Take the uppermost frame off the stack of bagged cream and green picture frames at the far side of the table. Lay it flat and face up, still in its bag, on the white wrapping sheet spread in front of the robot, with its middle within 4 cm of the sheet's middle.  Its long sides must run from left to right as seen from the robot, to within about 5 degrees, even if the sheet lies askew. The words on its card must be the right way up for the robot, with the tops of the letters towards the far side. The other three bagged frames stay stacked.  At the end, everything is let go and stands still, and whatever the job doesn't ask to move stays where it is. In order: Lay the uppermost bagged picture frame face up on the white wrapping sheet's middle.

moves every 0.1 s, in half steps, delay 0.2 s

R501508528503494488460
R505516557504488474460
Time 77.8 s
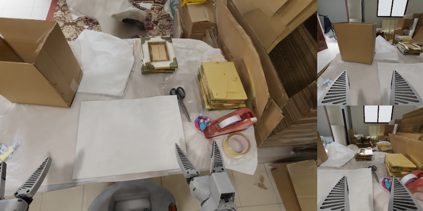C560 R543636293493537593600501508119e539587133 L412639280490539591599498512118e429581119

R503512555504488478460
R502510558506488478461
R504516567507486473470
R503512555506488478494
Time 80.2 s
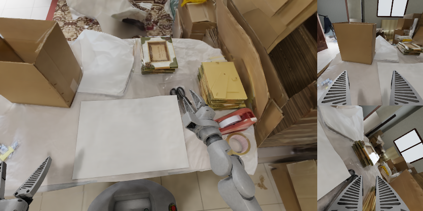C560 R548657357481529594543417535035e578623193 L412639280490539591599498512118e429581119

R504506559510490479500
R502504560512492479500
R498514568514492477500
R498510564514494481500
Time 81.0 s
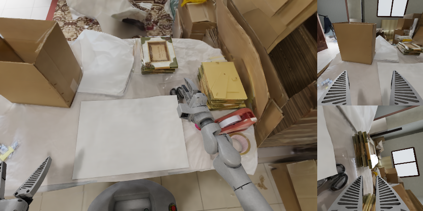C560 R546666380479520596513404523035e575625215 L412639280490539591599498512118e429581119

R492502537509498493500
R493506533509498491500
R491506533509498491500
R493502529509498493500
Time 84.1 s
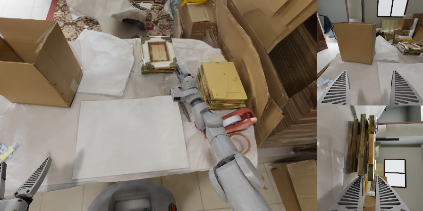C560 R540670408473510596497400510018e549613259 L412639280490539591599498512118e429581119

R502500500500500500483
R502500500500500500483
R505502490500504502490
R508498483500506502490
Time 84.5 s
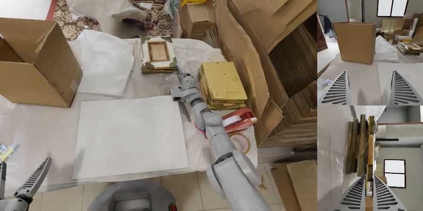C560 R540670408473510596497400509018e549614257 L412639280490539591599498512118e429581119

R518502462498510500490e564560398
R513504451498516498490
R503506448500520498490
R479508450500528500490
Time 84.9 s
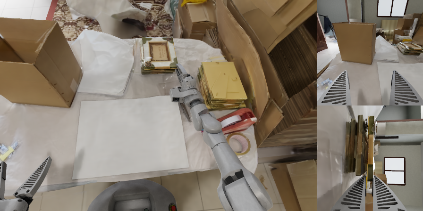C560 R541668404479510597498401510017e554622245 L412639280490539591599498512118e429581119

R458508454498536502490
R442508456498538502490
R436506458498538502490
R436506458498540504490
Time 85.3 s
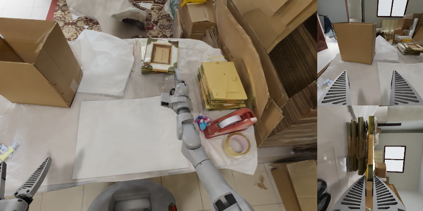C560 R535668395502510599500400510017e546628232 L412639280490539591599498512118e429581119

R439506462498540504490
R458504478498524502490
R460502482498520500490
R464502478500522500490
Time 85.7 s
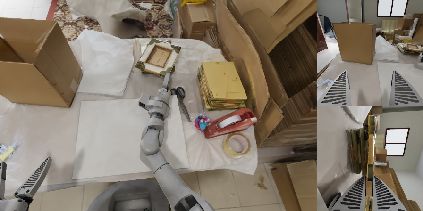C560 R525669389526511596504401511017e524625233 L412639280490539591599498512118e429581119

R462502480498522502490
R469500487498516502490
R479502492498510502490
R485506493498506502490e469458535
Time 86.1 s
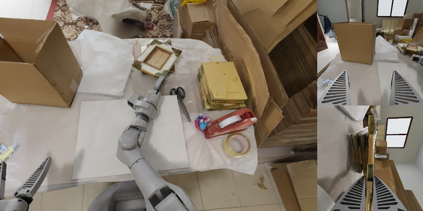C560 R519669385539511592504401510017e509616239 L412639280490539591599498512118e429581119

R490508495
R490510497e496486518
R496508500500500500525e505496513
R500506498500500500525
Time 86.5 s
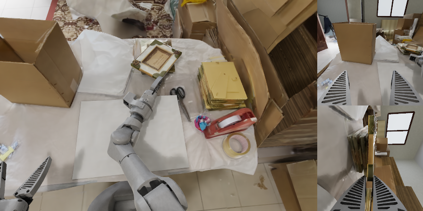C560 R517669384541511590505401510017e503610243 L412639280490539591599498512118e429581119

R512498503500502498522
R506498501e499496506
hold
hold
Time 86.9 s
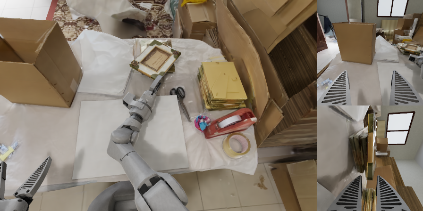C560 R517671384542512590506401511041e504610244 L412639280490539591599498512118e429581119

hold
R502498502500484498500
R500500504500468498500
R509514493498460498500e655610408
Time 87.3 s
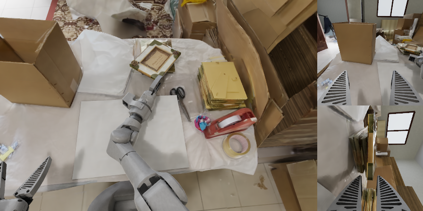C560 R515668386538511592506401510041e510614240 L412639280490539591599498512118e429581119

R511518489498458498500e653574430
R511512493500460496500
R504508496500460496500
R500510498500460498500
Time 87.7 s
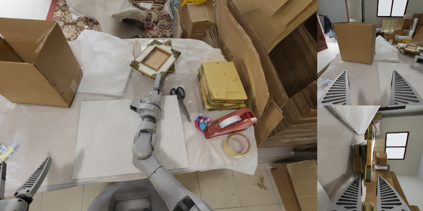C560 R516669386511511599503401511041e534629229 L412639280490539591599498512118e429581119

R504510500500462498500
R506508501500462498500
R504504500500460500500
R504502502500460500500
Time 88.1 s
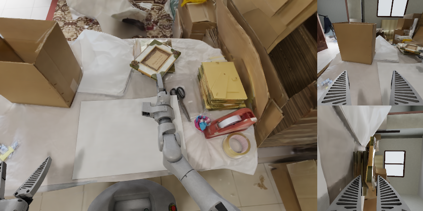C560 R514670386483510598499401510041e554629227 L412639280490539591599498512118e429581119

R507500507500462498500
R507498509500462498500
R505498509500462498500
R507492511502464500500
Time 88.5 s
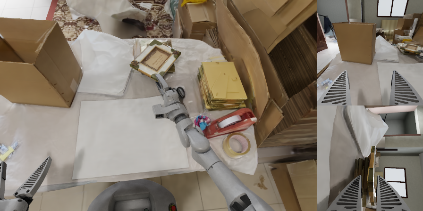C560 R513671386456511589496401510041e564624235 L412639280490539591599498512118e429581119

R503496512502470500500
R503486514502478500500
R498478516502490502500
R498480516
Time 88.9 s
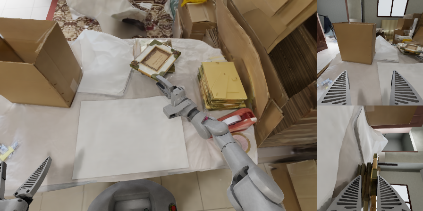C560 R514673385438511577493401508041e561617251 L412639280490539591599498512118e429581119

R494496503
R496502498e506502497
R496502498e511502495
R506494505
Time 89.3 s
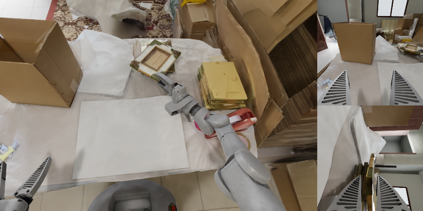C560 R513671386437510577494401508041e555613258 L412639280490539591599498512118e429581119

R502496502
hold
hold
hold
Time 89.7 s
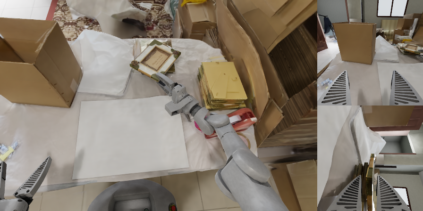C560 R514670387437510577494400508041e556613258 L412639280490539591599498512118e429581119

hold
hold
hold
hold
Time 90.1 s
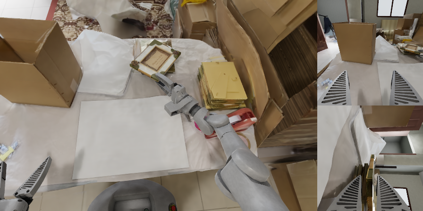C560 R514670387437509577494400508041e556613258 L412639280490539591599498512118e429581119

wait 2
R496500502
R492500503
R492502503500500500460
R494502501500500500460
R496502500500500500479
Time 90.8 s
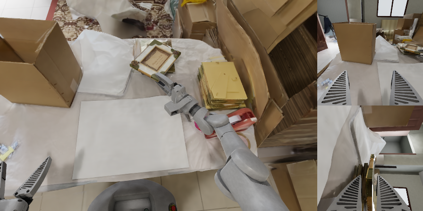C560 R513670387437509577494400508021e555613258 L412639280490539591599498512118e429581119

R498502500498500500481
R498502500498500500481
R498502500500500498481
R500490496502500500490
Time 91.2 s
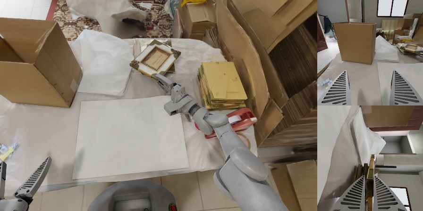C560 R513670388437509577495400508019e556613257 L412639280490539591599498512118e429581119

R503478492504500504490
R500470484506504505490
R495474473506506503490
R481486450504510502490
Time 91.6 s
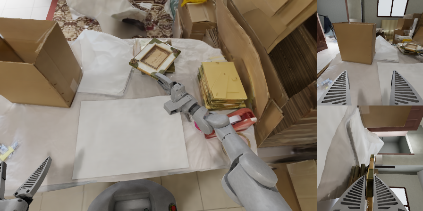C560 R512665388438506578497400505019e563615251 L412639280490539591599498512118e429581119

R470490439502516502490
R475498449500510500490
R473502449500510500490
R471492449502516500490
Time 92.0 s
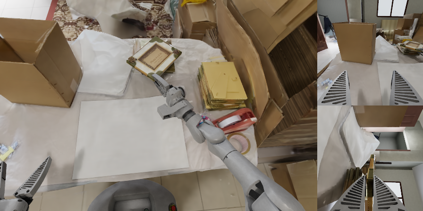C560 R507663378444504583498400503019e574620235 L412639280490539591599498512118e429581119

R465494444502516500490
R465500442500516500490
R462496440500516500490
R456496436500516500490
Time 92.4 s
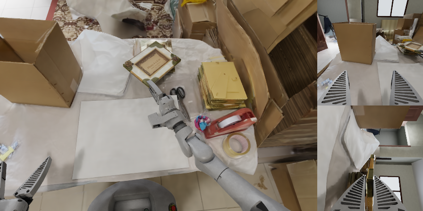C560 R502662370454504589497400503019e576623223 L412639280490539591599498512118e429581119

R456498434500518500490
R456500432500518500490
R456498434500518500490
R472496457500512500490
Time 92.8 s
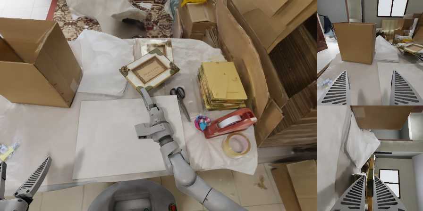C560 R494662357465504594496400503019e571627213 L412639280490539591599498512118e429581119

R472494459500512502490
R467494449500516500490
R454498433498518500490
R474494459500512502490
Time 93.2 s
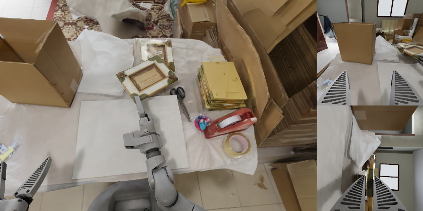C560 R488663347475505597496400505019e563630206 L412639280490539591599498512118e429581119

R476498462500512502490e449508465
R471502449498516498490
R458510436496518500490
R462510438496520502490
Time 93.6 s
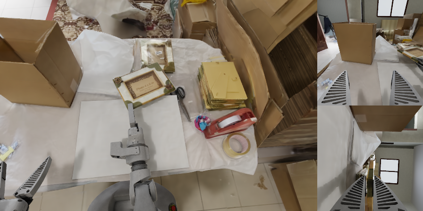C560 R481664338485507599495400506019e551632199 L412639280490539591599498512118e429581119

R462510440494520499490
R462510440494518499490
R464514440494518501490e395472444
R462512438496518502490e383458441
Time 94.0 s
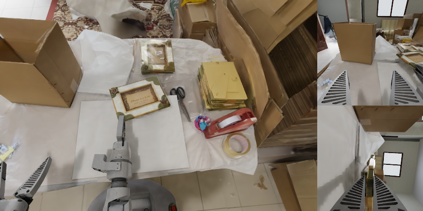C560 R474667326498512599496401511019e534630191 L412639280490539591599498512118e429581119

R456522434492516501490
R458520436492518501490
R467518447494518501490e397440482
R469520451492514501490
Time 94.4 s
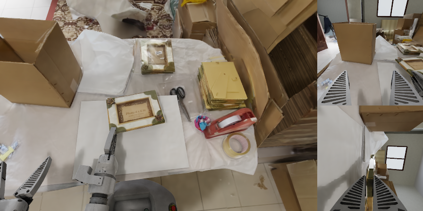C560 R467671314510515598497401515019e514623184 L412639280490539591599498512118e429581119

R475512465494508501490
R486512479496508502490
R494518481496508500490
R491514485
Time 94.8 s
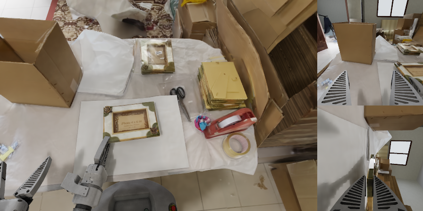C560 R462675307517519597499402520019e501615184 L412639280490539591599498512118e429581119

R492500497502504500490
R494500497
R497494506502502498490
R500500504
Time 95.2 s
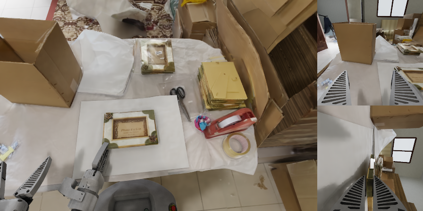C560 R460679303520522596500403522019e499615187 L412639280490539591599498512118e429581119

R499500506
R500502504
R498500504
R498500504
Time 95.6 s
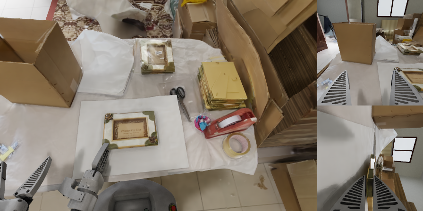C560 R460681303520522595499403523019e498615190 L412639280490539591599498512118e429581119

R497494506
R498494504
R498494504
R498492504
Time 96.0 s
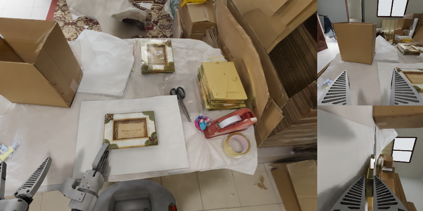C560 R460682303520522595499403523019e498615191 L412639280490539591599498512118e429581119

R498492504
R498494502
R500496502
hold
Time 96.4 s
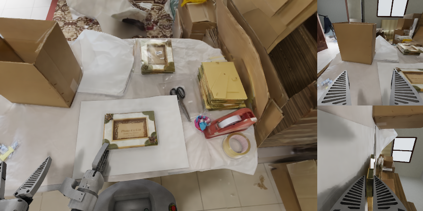C560 R460681303520521596499402522019e498615191 L412639280490539591599498512118e429581119

hold
hold
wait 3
R500498500498498500533
R500498500498498500533
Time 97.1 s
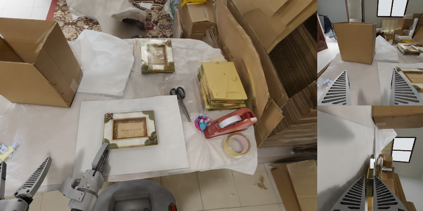C560 R460681303520521596500402522019e499616191 L412639280490539591599498512118e429581119

R507500495490496501528
R503500486480492504505
R509508465474490504500
R511512453474488504500e565518434
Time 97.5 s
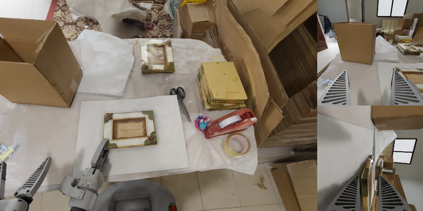C560 R459680304517526595500403526050e503618188 L412639280490539591599498512118e429581119

R520488456480488502500e580526441
R526464462488486501500e591528450
R533438471492486501540e595524453
R537430473490486501540
